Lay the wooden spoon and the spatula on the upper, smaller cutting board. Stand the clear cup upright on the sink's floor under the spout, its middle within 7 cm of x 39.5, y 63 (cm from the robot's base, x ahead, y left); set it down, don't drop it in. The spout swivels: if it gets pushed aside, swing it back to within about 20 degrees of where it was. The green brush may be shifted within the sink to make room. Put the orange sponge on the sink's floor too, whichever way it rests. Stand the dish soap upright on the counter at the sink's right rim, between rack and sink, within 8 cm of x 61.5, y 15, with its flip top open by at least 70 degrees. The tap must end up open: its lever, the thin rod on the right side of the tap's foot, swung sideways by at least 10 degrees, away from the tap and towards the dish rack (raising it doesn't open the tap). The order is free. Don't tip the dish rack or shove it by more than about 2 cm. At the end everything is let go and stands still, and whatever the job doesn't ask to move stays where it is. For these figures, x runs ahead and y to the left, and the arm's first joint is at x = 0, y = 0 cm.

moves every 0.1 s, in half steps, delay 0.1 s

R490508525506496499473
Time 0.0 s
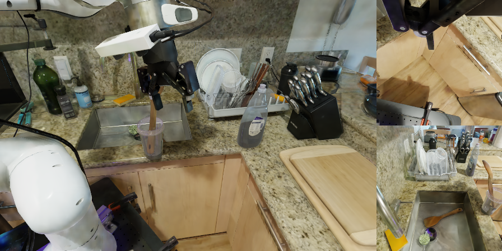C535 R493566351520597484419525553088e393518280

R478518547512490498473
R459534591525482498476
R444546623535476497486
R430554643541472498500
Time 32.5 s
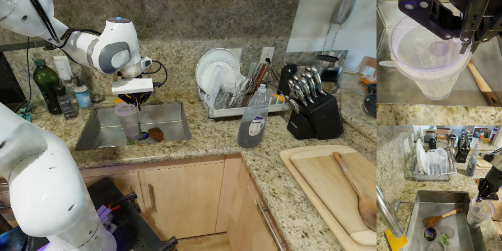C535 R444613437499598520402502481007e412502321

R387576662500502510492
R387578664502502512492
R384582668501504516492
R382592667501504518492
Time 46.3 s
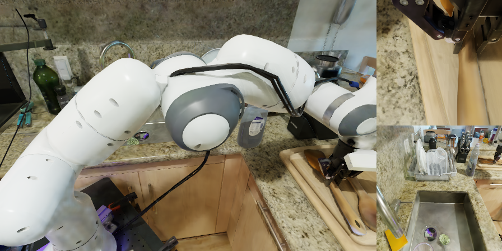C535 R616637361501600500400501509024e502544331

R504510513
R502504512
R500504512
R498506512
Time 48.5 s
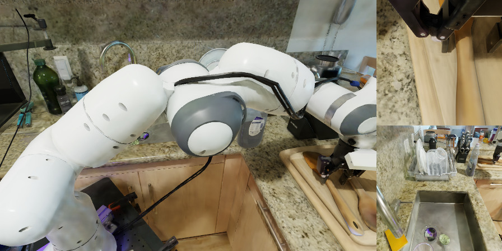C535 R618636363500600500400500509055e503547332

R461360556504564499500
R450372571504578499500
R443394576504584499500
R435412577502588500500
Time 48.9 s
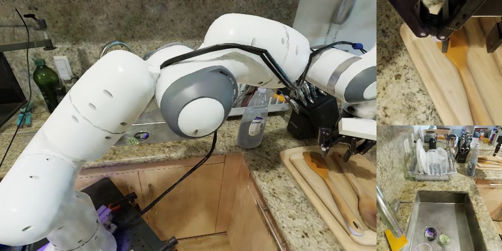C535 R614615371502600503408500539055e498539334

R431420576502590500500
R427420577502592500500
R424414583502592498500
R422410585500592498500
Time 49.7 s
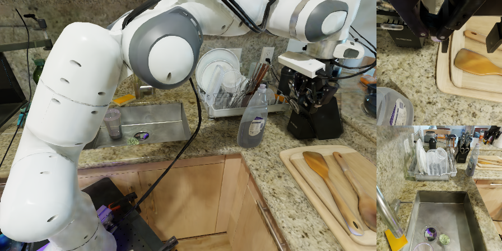C535 R596587401509600504475499597055e483525344

R408446578497592495500
R409452573493592495500
R408458566491592494500
R410462567491590492500
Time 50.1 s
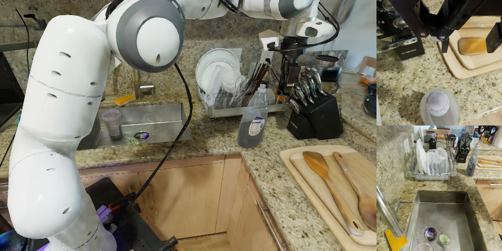C535 R582578416510600500521498598055e476522350

R424466559491580492500
R436472548491570492500
R457480530491552494500
R477488517493538495500
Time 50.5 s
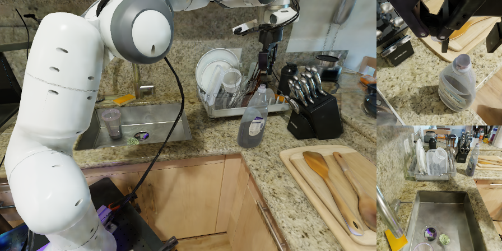C535 R568573427510599494556499583055e471521355

R495496503493524495500
R509502497493514495500
R513506494492508497500
R513506496494504497500
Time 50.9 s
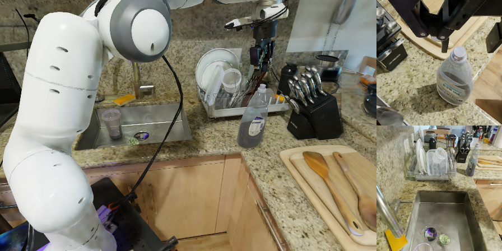C535 R565571429510599492566499575055e470521356

R511506498494502497500
R511506498494502497500
R508504499494502497500
R506502501
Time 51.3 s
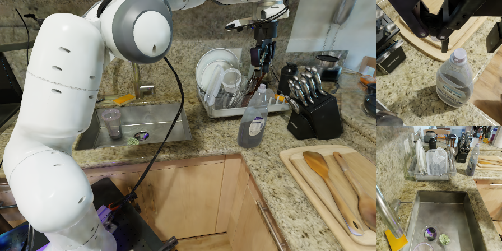C535 R566571428510599490567500574055e470522357

hold
hold
hold
hold
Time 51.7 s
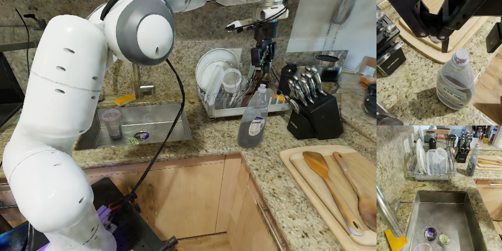C535 R566572429511599489567500574055e471523358

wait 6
R501526496502496502500
R505550493504496503500
R508570491504494503500
R511582492506494503500
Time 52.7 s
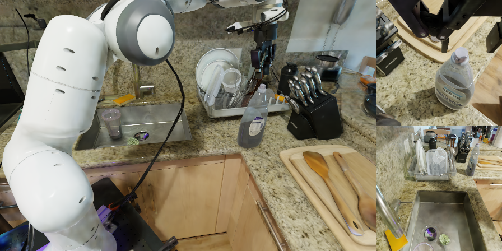C535 R567574428510599488567502574055e471523358

R509572491506494501500
R505558493506492501500
R503534496508492501500
R498516498508494499500
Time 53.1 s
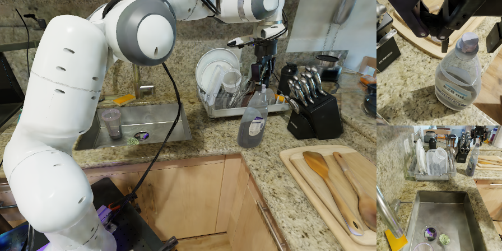C535 R568586427509599488567503574055e471523357

R498502498508494499500
R496498499508494499500
R496496499508494499500
R498498500508494499500
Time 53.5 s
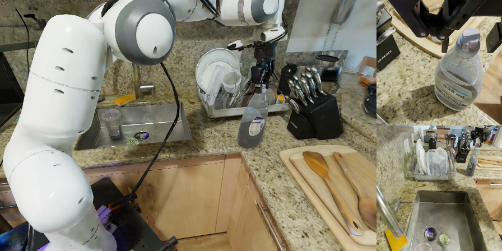C535 R569586427510599488567502574055e471522357

R496502499506496501500
R494504499504496503500
R494506501
R497504504
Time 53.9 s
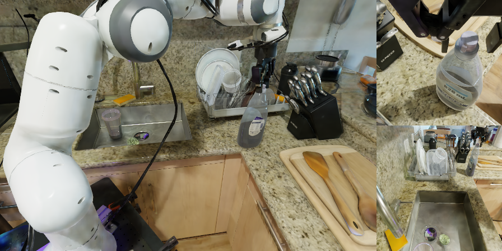C535 R568586426511599491565500576055e470521355

R499504504
R501502504
hold
hold
hold
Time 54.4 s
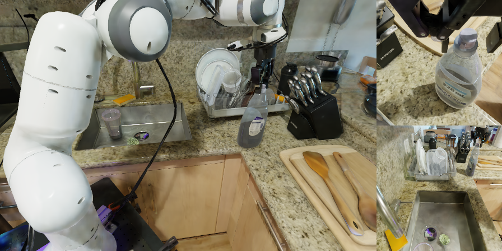C535 R568586427510599491565500576055e470520355

hold
hold
R504498503500502500460
R504498503500502500460
R502498502500500500460
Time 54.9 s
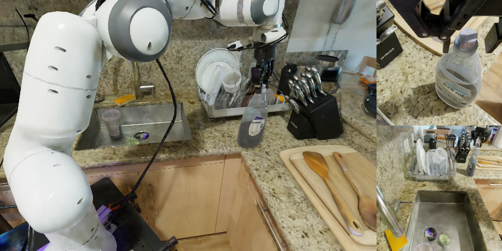C535 R568586427510599491565500576047e470520355

R502498502500500500460
R502500502500500500467
R502500502500500500469
R502500502500500500469
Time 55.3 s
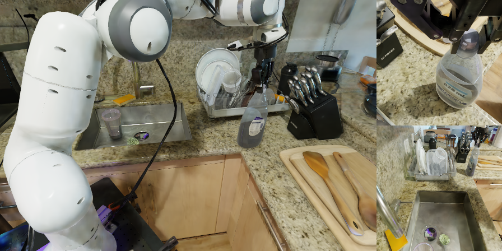C535 R568586427510599492565500576030e470520355

R502500500500500500469
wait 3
R492472501500496500490
R481446503500492500490
R439424513500470502490
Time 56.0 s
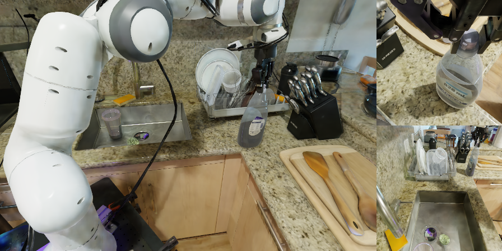C535 R568586427510599492564500577030e469520355

R398406520500448502490
R360412526498428502490
R334424524498418500490
R325454518494412499490
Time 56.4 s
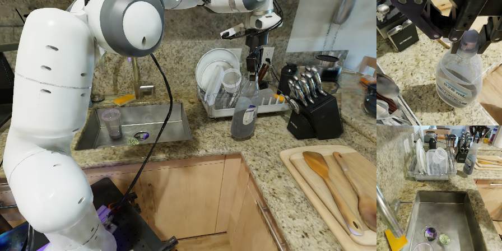C535 R558576435511599497544498590030e465517353

R327480515494410497490
R346508516495412493490
R360526516497414491490
R385540510499426492490
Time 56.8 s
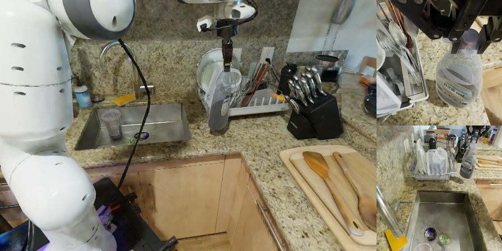C535 R533572443509600501501499600030e454509347

R406544503499436492490
R434548495499452492490
R451548490499464492490
R470546485501478492490
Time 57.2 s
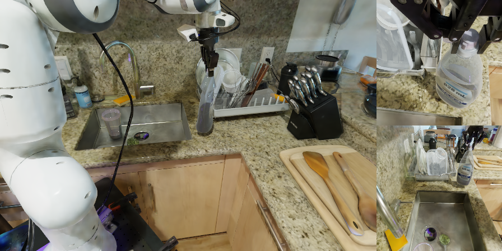C535 R519580448509600503469500595030e448506344

R483542481501488492490
R491526478501492492490
R493508479501494494490
R495496479501496494490
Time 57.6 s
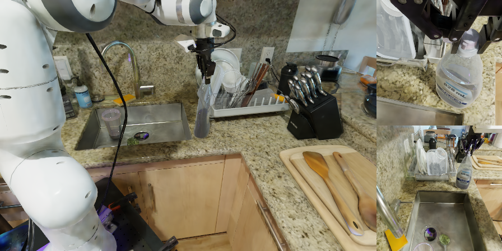C535 R517586448509599504465499594030e448506344

R495496479501496494490
R497496481501496494490
R497496481501496494490
R497496481501498494490
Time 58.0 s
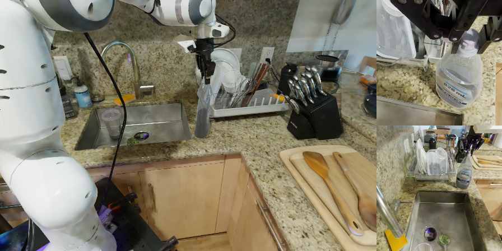C535 R517586447510599505464499593030e447505343

R499496484
R500496488
R501498494
hold
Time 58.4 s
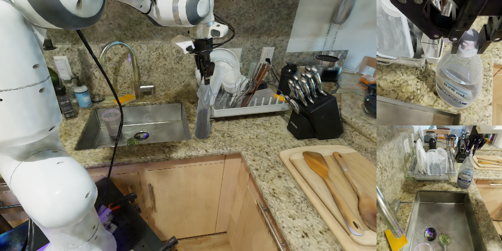C535 R516586445512599505464499593030e445504341

R503502505
R503502507
R503502507
R503502507
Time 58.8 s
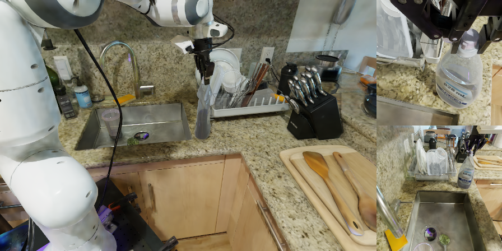C535 R516586444512599505463500593030e445504340

R503502507
R503502505
R503500505
R503500505
R503498505
R503498505
R503498505
hold
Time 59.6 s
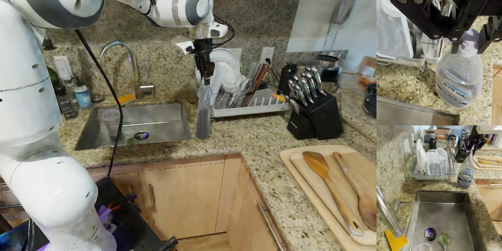C535 R516586445512599505463500593030e445504340

hold
hold
hold
hold
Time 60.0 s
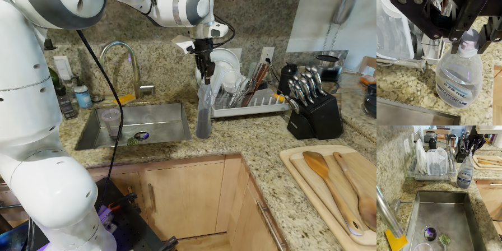C535 R517586446512599505463499593030e445504341

R498500498
R498498498498500500527
R498498498498500500527
R496498497498500500527
R495502495498502502520
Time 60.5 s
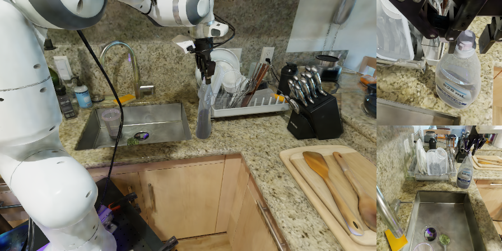C535 R517585446513599506463499593042e445504341

R493508493498502502510
R493510493
R495508495
R495508495
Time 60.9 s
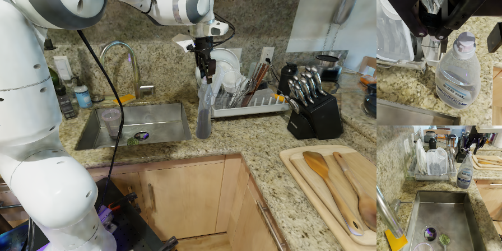C535 R517585446513599505464500593057e445504341

R496506497
R496506497
hold
hold
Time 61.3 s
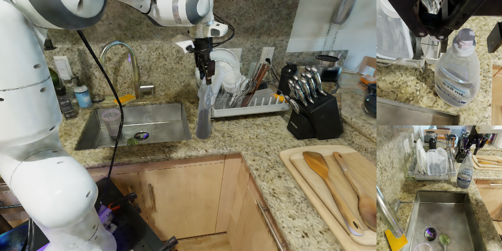C535 R517585445512599505464500593057e445504341

hold
hold
hold
R502494502499514504486
R502490502499530506486
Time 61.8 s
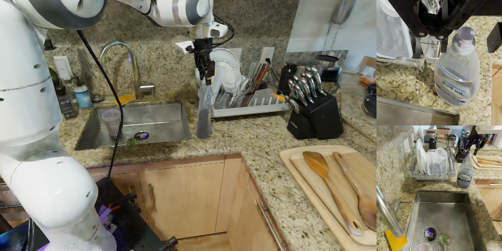C535 R516586445512599504465500594056e445504341

R501484504498554512489
R503480509497574518500
R504480515499576520500
R505482521501572520500
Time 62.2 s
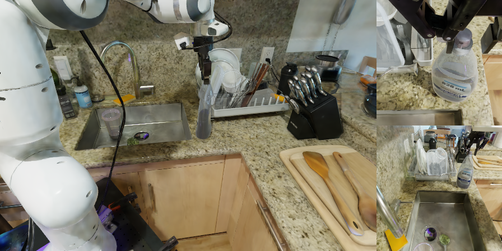C535 R516584444509600500495500600043e447505342

R503488521501556518500
R501490518501542516500
R499494518502526512500
R497496516502514511500
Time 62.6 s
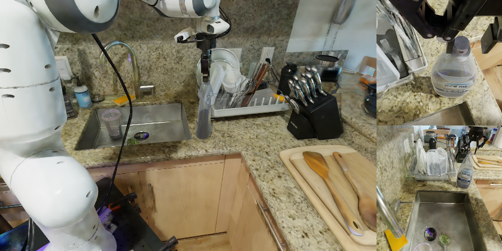C535 R517582445504600499520500598043e449506345

R496496514503506509500
R494496513503504509500
R494496511503502509500
R494496511503502509500
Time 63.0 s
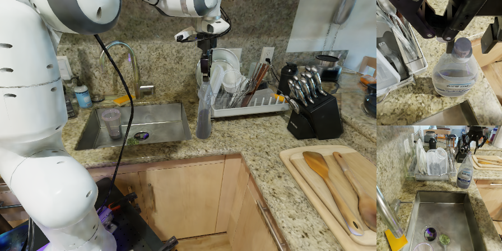C535 R517582445503600499522500598043e449507346

R498498510501500506500
R501500508
R501500506
hold
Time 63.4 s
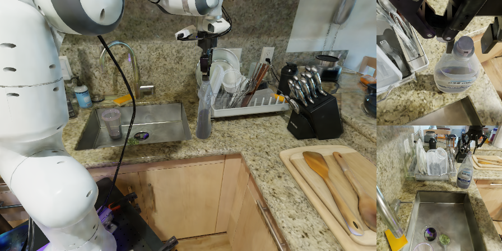C535 R516582446500600500523500597043e450507346

hold
hold
R501498496
R501500496
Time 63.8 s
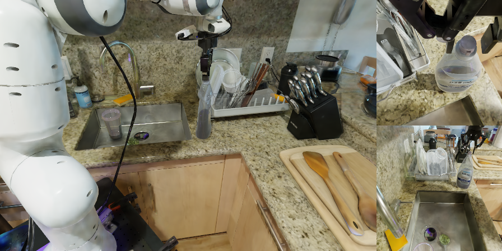C535 R517582447500600500523500597043e450508347

R499500496
hold
hold
hold
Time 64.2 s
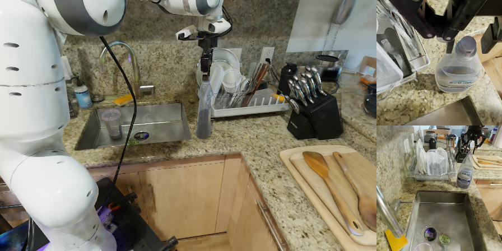C535 R517582447500600500522500597043e450508347

R498500498500500500460
R498498498500500500460
R498500498500500500460
R498500498500500500469
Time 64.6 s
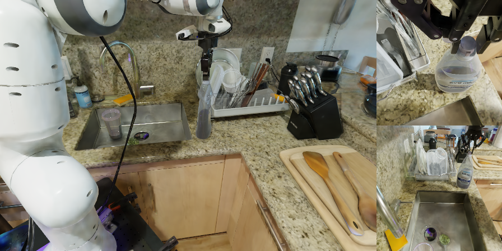C535 R517582447500600500522500598025e450508347

R498500498500500500479
R498498498500500500481
R498498498501500496481
R496498497499500492481
R496496497497500479490
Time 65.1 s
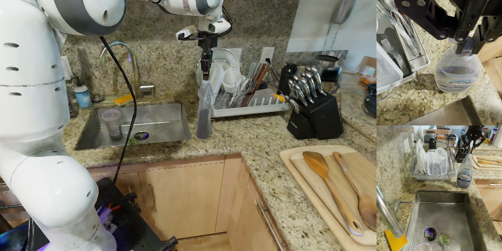C535 R517582447500600499522501598018e450508347

R498494498493500468490
R500494500490502450490
R499492504489504440490
R499492506491504432490
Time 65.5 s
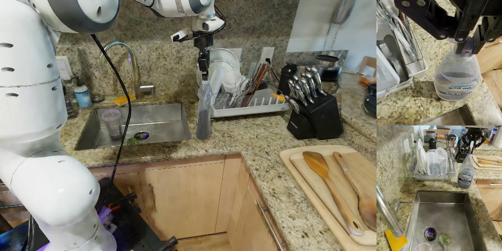C535 R516581446513599495521503598018e447506346

R497492506491502430490
R499492504491502430490
R499490504491500430490
R501492506493500430490
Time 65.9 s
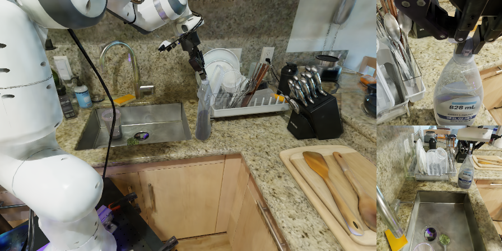C535 R515581446544589486522504597018e442505345

R499492506493498430490
R497492506491498430490
R495492505491498430490
R496492510491498430490
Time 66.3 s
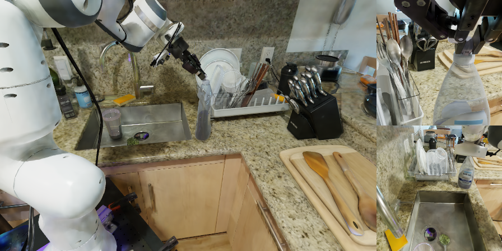C535 R515580445571568481523503597018e439505346

R498492514491498430490
R497492518489498429490
R497492520489498429490
R496492524490496434490
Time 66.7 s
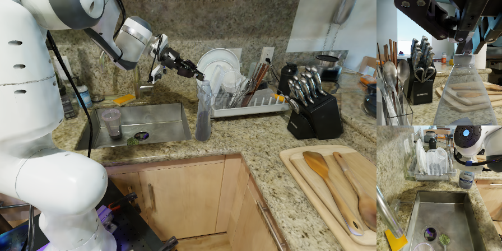C535 R514580444589540477524503597018e437507351

R496492526494496438490
R498492526496494449490
R498492526497494457490
R498492526499494467490
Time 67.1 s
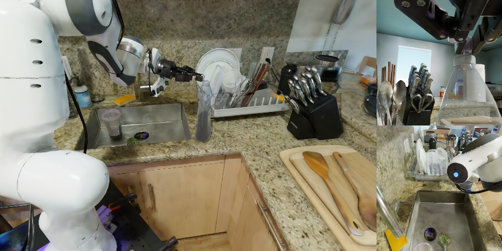C535 R513580444596513475525503597018e437511359

R498492526500494474490
R498492526503494482490
R500492526504494486490
R500492524506494491490
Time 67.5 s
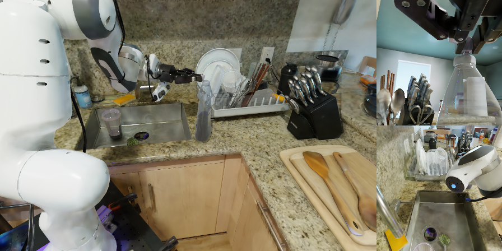C535 R513581444597503475525503597018e437513362

R500492526506494491490
R500492526505494493490
R498492524503494492490
R499492518503496496490
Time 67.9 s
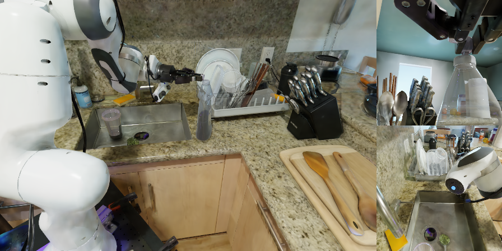C535 R513580445597501477523501597018e437513363

R500494510
R501496504
hold
hold
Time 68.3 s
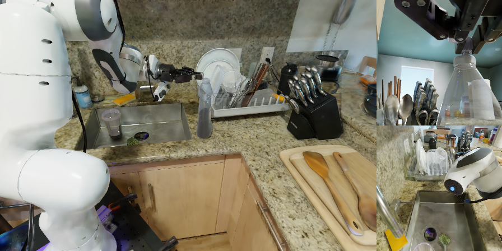C535 R513580447598500478522500598018e437514363

hold
hold
R500500498498500500540
R500500498498500500540
R500498498498500500540
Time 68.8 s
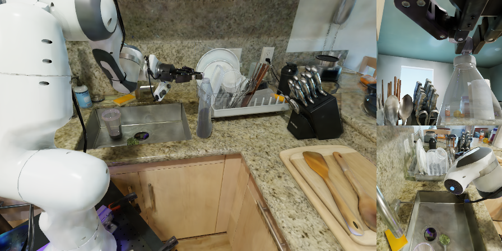C535 R513579447597499478522500597027e437514364

R498504498500500502540
R471508503500500502540
R444508511500500502540
R409516522499496506532
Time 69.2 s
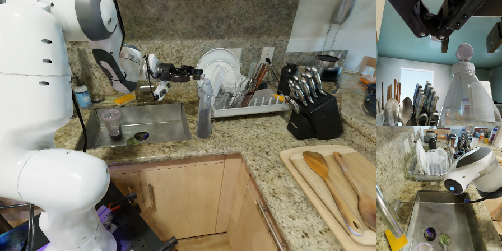C535 R512578448598499478522500598060e436514364

R386528530500492510523
R370548540501482518514
R363560547502474523505
R360576552501464529500
